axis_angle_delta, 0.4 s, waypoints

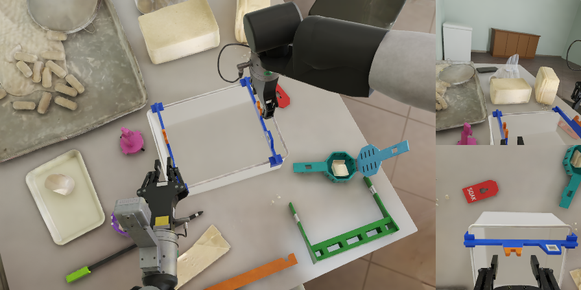R 494 -195 165, -1 0 -100, -100 9 0, 47. L 434 35 184, 91 -33 -25, -29 -94 19, 16. Camera 181 27 968, 30 -12 -94, -38 -93 0

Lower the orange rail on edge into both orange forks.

right gripper: 4.8
left position: -1.9 -1.5 1.1; rotation: 0.07 -0.67 -0.74 16.1; gripper: 1.6
